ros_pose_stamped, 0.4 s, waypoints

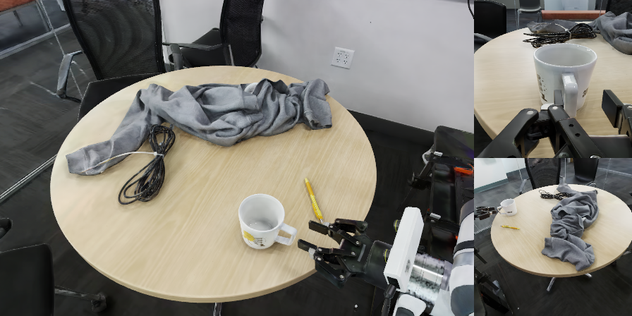R 423 245 76, 97 -13 -19, -13 -99 0, 46. Camera 410 588 604, 31 -63 -71, -90 -44 0
pose: {position: {x: 0.4231, y: 0.2451, z: 0.0765}, orientation: {x: 0.770, y: -0.051, z: 0.635, w: 0.040}}
gripper: {position: 0.0465}

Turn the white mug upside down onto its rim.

pose: {position: {x: 0.4624, y: 0.2483, z: 0.0457}, orientation: {x: 0.772, y: -0.044, z: 0.633, w: 0.037}}
